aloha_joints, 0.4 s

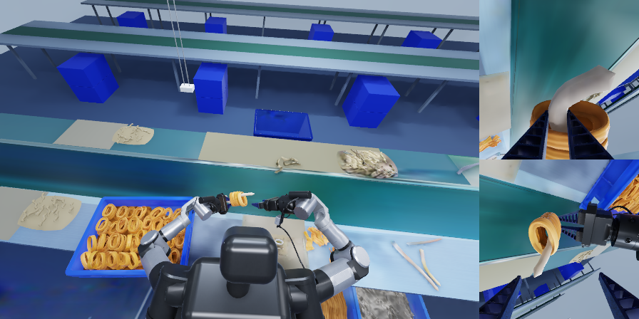R joints -39 -67 17 -117 -91 61 111, 421 -107 305, 30 65 -70, -50 73 46, 87. L joints -43 44 -39 -95 56 46 -52, 507 52 135, 50 -49 -71, 87 26 43, 22. Camera -76 11 1264, 64 -1 -77, 3 -100 3
[-0.755, 0.773, -0.687, -1.652, 0.971, 0.807, -0.912, 0.21, -0.688, -1.163, 0.292, -2.042, -1.591, 1.071, 1.938, 0.84]

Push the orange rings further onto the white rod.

[-0.875, 0.679, -0.787, -1.532, 0.696, 0.935, -0.976, 0.00, -0.679, -1.172, 0.281, -2.050, -1.597, 1.073, 1.936, 0.85]
